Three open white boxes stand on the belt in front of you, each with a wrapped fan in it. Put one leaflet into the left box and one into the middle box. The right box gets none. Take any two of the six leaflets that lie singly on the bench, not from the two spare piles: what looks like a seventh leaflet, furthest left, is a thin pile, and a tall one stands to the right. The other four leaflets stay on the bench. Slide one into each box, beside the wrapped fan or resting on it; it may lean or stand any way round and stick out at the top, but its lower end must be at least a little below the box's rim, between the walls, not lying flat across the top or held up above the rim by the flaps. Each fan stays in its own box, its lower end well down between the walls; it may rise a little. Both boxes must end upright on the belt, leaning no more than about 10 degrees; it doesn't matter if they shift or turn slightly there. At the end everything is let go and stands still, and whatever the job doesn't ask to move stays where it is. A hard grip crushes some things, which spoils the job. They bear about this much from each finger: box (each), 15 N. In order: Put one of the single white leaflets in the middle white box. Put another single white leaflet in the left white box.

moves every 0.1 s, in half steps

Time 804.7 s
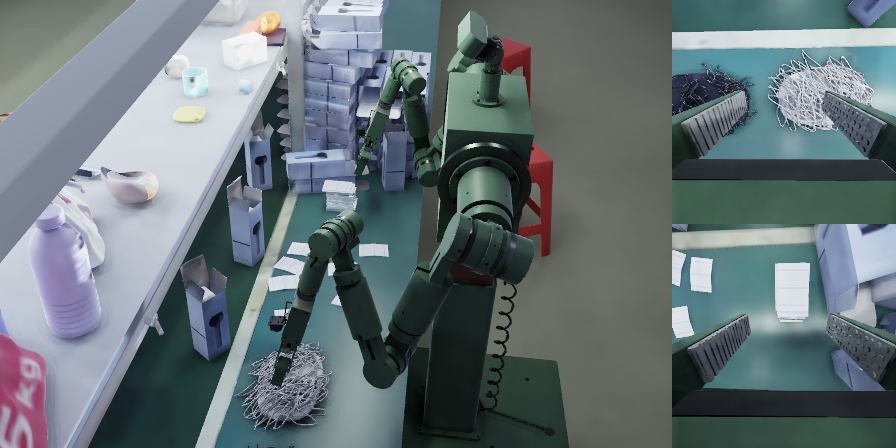C534 R513788747468595502514503599086e563775749 L464788538473596503516502599087e517770525

L500504510e499500504
L497514543503504495500e497500517
L495528586504510489500e493498531
L499538624506512485500e489496546
L512546656505514483500e491494558
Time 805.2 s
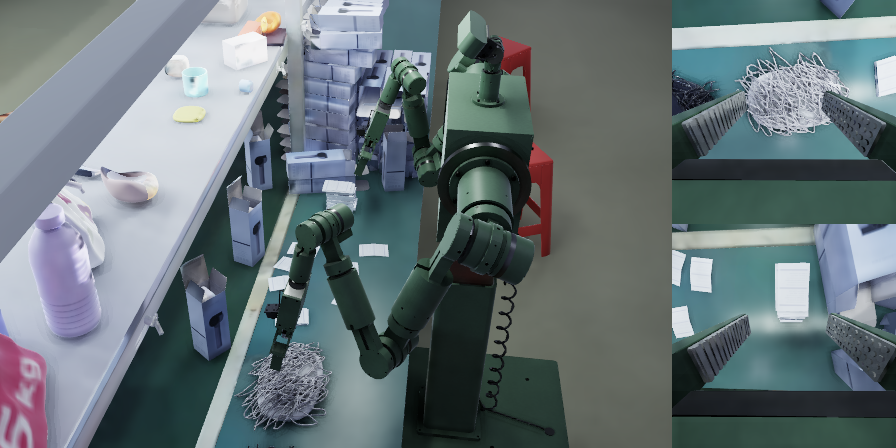C534 R513788747468595502514503599086e563775749 L463795560482598508523497597087e516770533

L528552680505518481500e490492568
L546554691503518479500e491488576
L564552693499516482500e492482582
L579548686496516486500e497478583
L591544668492516489500e499474583
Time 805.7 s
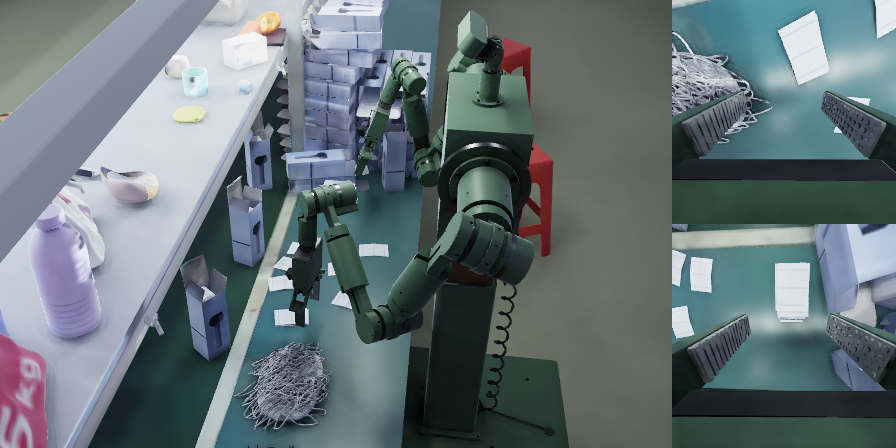C534 R513788747468595502514503599086e563775749 L479809610499600509536492593087e515766553

L593540646491512493500e502472579
L587536620491510497500e505472570
L575530596492508499500e505472562
L560524572492504501500e506474552
L542518548494502503500e506480538
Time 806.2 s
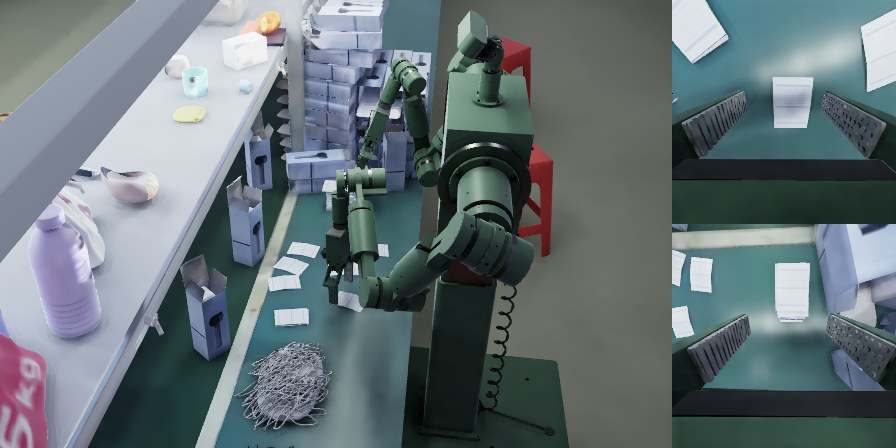C534 R513788747468595502514503599086e563775749 L499818637501600501542499591087e516759569

L524510527e503488522
L509504509e501494508
hold
hold
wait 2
R498508486499498496500e501502494
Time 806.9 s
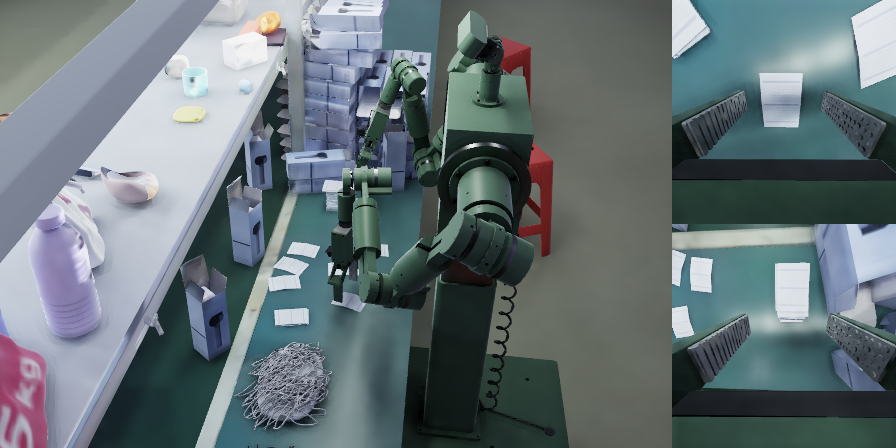C534 R513788747468595501514503599086e563776747 L501819639500600500542500591087e516758571

R492532447498496488500e503506477
R488562399497492480500e508510458
R497584361496488472500e511512442
R512596340497488470500e512510431
R527596336502488471500e515508429
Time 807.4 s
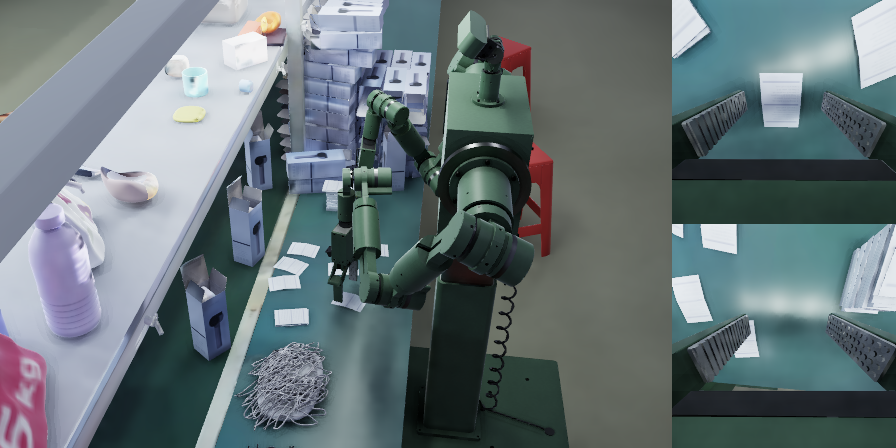C534 R512807714489599498506503600086e565778735 L501819639500600500542500591087e516758571

R540588350505488477500e514504435
R541568382505490483500e514502447
R528540429502494490500e509500466
R510514474e504500487
R503502495
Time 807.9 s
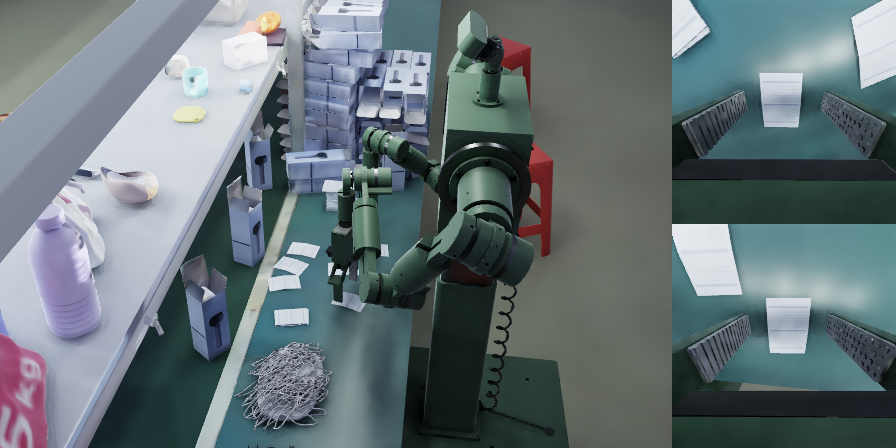C534 R519819693500600500501500600086e568778725 L501819639500600500542500591087e516758571

hold
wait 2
R502504502502502500495 L500506498498500500495
R504508501502502500495 L499512496498500500495
R504510501500502500495 L499514496498502500495e527516506
R504510501500502500491 L499514494498502500491e536520509
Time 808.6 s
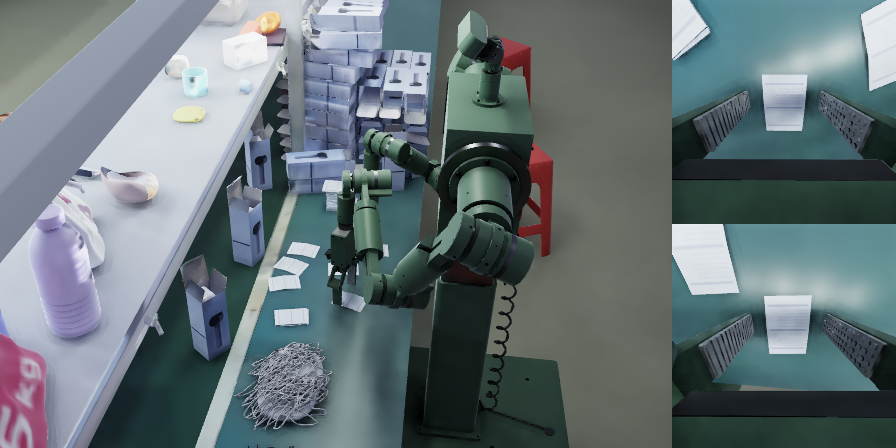C534 R520821693500600500502500600080e569779726 L501821638499600499543501590081e519760572

R502510502500502500493 L506514499500500500492
R500512502500500500494 L502512500500500500493
R500508500 L500508500
R502504500 L500504500e526512508
R500502500500500500495 L500502500500500500495e526510508
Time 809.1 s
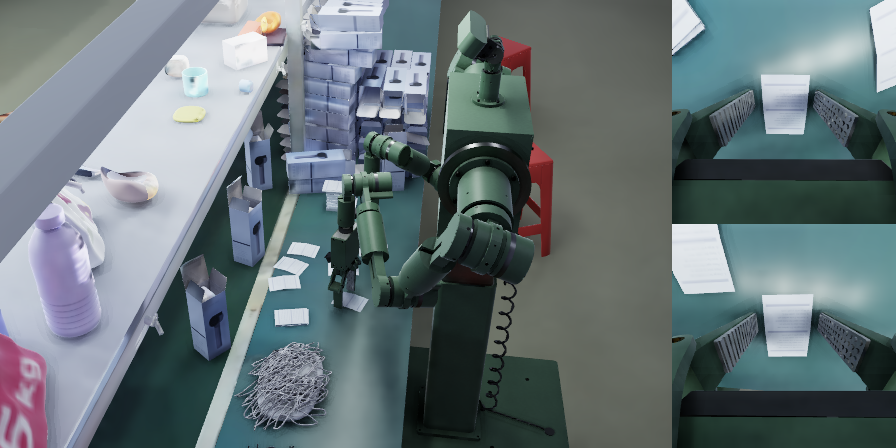C534 R520823693500600500502500600071e570779726 L501823638499600499543501590072e523762573

R500500500500500500495 L506502501502500500495
R500500500500500500495 L502500500500500500495
R500500500500500500491 L500500498500500500491
R500500500500500500491 L500500500500500500491
R500500500500500500491 L500502500500500500491
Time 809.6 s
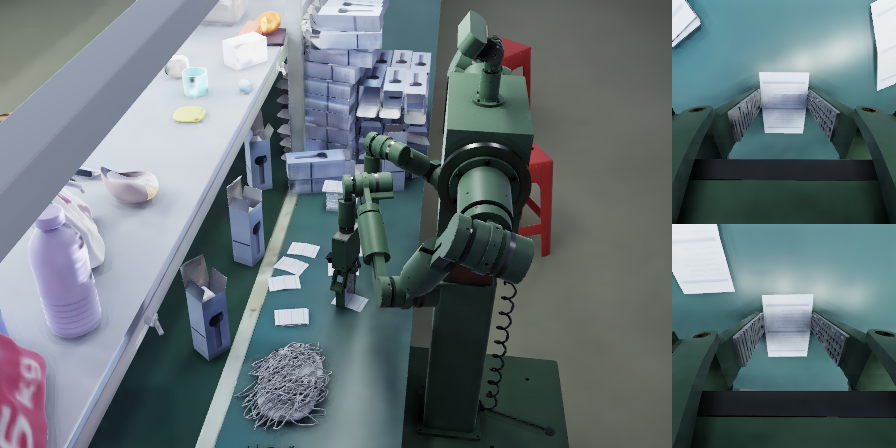C534 R520823693500600500502500600056e570779726 L501823638499600499543501590057e524762573

R500500500500500500491 L500500500500500500491
R500500500500500500491 L500500500500500500491
R500500500500500500491 L500500500500500500491
R500500500500500500491 L500500500500500500491
R500500500500500500495 L500500500500500500495
